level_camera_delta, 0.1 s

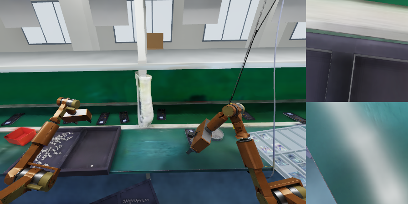R 193 533 476, -37 91 20, 47 0 88, 84. L -507 550 716, -8 86 50, 99 1 15, 84. Base. Camera 660, -1 48 88, 100 2 0

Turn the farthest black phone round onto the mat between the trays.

R500500500500500500499 B509497499
